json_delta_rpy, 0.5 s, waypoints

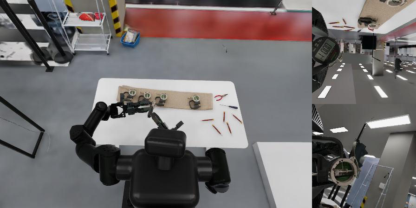R 427 76 216, 73 61 29, 46 -13 -88, 96. L 469 73 208, 21 -98 -4, 7 -2 100, 56. Camera -153 37 1304, 50 0 -86, 2 -100 1

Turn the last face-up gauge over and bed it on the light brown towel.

{"right": {"position": {"x": 6.3, "y": 4.9, "z": 2.1}, "rotation": {"roll": 0.0, "pitch": 0.0, "yaw": -0.1}, "grip": 0.46}, "left": {"position": {"x": 0.3, "y": -0.1, "z": 0.3}, "grip": 0.15}}
